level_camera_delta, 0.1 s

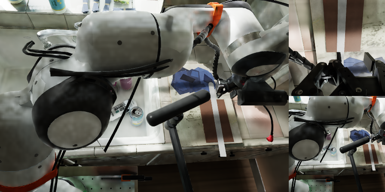R 367 598 301, 3 100 0, -100 3 0, 48. Camera 740, 10 90 42, 99 -11 0

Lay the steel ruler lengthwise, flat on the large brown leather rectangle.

done
